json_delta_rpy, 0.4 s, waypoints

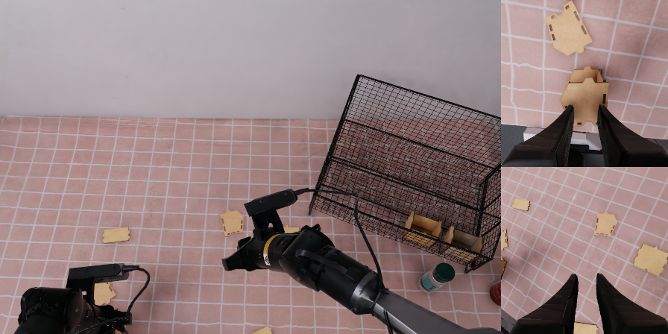R 268 8 157, 30 36 -88, 41 -88 -22, 20. L 142 280 76, 1 1 -100, 10 -99 -1, 25. Camera 18 8 939, 47 0 -88, 0 -100 1

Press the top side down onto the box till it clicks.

{"right": {"position": {"x": -0.1, "y": 0.1, "z": -0.2}}, "left": {"position": {"x": -4.9, "y": -1.2, "z": -5.7}, "rotation": {"roll": -0.2, "pitch": 1.3, "yaw": 0.8}, "grip": 0.24}}
